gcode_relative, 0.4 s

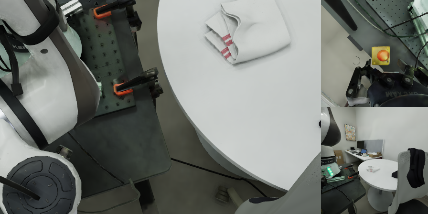R 294 -55 140, -22 -24 -95, -74 67 0, 88. Camera 439 125 823, -32 9 -94, 28 96 0

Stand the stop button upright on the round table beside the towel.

G91 G1 X-2.3 Y-3.2 Z-10.8
